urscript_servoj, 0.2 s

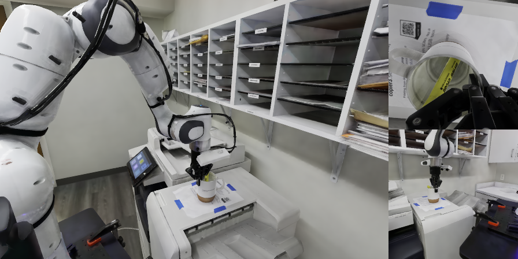R joints 5 25 -5 -125 5 151 -79, 558 9 99, 0 0 -100, -96 26 1, 8. Camera 11 -466 592, 70 64 -32, 68 -74 0
servoj([0.0940, 0.4392, -0.0790, -2.1825, 0.0860, 2.6301, -1.3817])
rq_move(233)

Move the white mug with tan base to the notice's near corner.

servoj([0.0937, 0.4351, -0.0819, -2.1807, 0.0825, 2.6221, -1.3753])
rq_move(255)
